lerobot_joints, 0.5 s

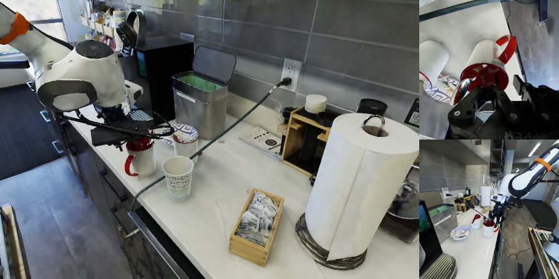R joints 36 -14 -30 -153 22 152 -82, 451 88 112, 17 30 -94, -93 37 -5, 34. Camera 249 -579 555, 52 66 -54, 79 -62 1
{"j1.pos": 35.8, "j2.pos": -13.7, "j3.pos": -30.1, "j4.pos": -153.1, "j5.pos": 21.8, "j6.pos": 152.2, "j7.pos": -82.4, "grip.pos": 39}

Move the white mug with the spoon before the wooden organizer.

{"j1.pos": 37.8, "j2.pos": -11.4, "j3.pos": -31.1, "j4.pos": -153.1, "j5.pos": 25.3, "j6.pos": 154.2, "j7.pos": -85.0, "grip.pos": 39}
